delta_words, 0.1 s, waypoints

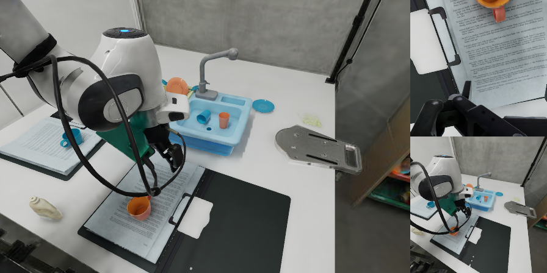R -116 454 378, 3 100 4, -79 0 61, 87. Camera 559, 0 69 73, 100 0 0

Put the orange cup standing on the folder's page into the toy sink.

R left 40 up 10 near 80 cw 4 tipleft 1 open 1
